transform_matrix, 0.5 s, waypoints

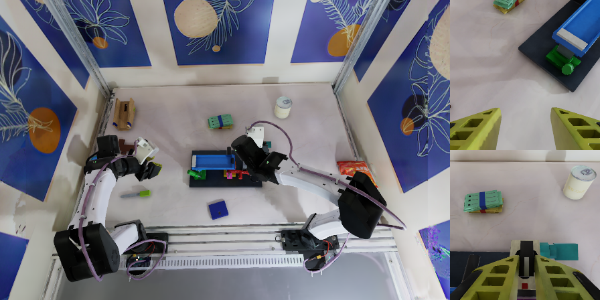R 322 -111 163, 83 -3 -55, -3 -100 1, 12. L 260 248 143, 47 -55 -69, -75 -66 1, 44. Camera -169 -15 949, 51 1 -86, -2 -100 -2
right matrix: 0.554 -0.033 0.832 0.322 -0.008 -0.999 -0.034 -0.111 0.833 0.012 -0.554 0.163; gripper: 0.012
left matrix: 0.461 -0.755 0.466 0.260 -0.518 -0.656 -0.549 0.248 0.721 0.012 -0.693 0.143; gripper: 0.044

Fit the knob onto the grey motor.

right matrix: 0.608 -0.038 0.793 0.320 0.006 -0.999 -0.052 -0.110 0.794 0.037 -0.607 0.159; gripper: 0.000
left matrix: 0.466 -0.750 0.469 0.260 -0.516 -0.661 -0.544 0.248 0.718 0.012 -0.695 0.143; gripper: 0.045
